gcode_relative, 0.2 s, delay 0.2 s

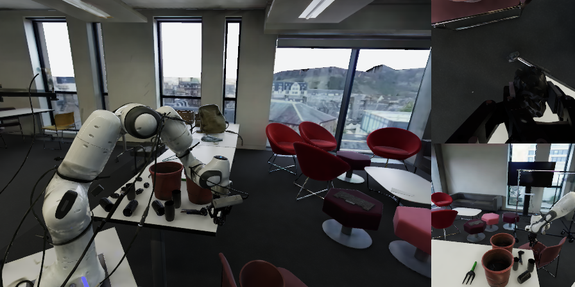R 598 -4 59, 1 0 -100, -97 24 -1, 38. Camera 38 -740 735, 56 78 -28, 82 -57 3

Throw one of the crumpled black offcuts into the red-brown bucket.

G91 G1 X5.3 Y-27.3 Z-9.8 A0.1 B-0.4 C2.0 S0.0
